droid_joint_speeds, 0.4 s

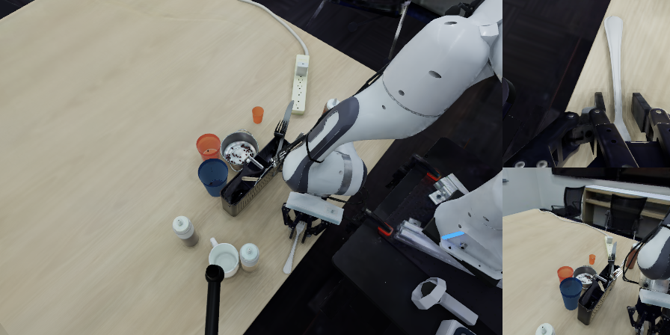R joints 21 29 17 -141 80 153 22, 290 329 14, -25 52 -82, 90 44 0, 32. Camera 211 593 921, 32 -32 -89, -69 -72 0

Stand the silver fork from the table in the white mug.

[0.00, -0.02, 0.00, -0.01, -0.02, -0.01, 0.04, 1.00]
